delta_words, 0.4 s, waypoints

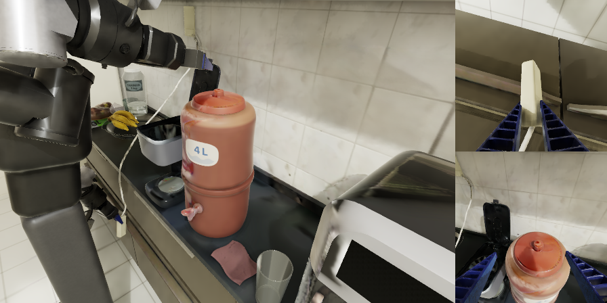R -77 99 541, 49 28 82, 86 -3 -51, 103. L -463 867 836, 34 93 13, -80 21 57, 27. Camera 589, 2 49 87, 100 -4 0

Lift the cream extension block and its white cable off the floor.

L left 32 up 66 near 4 tipnear 2 cw 6 tipright 7 close 27
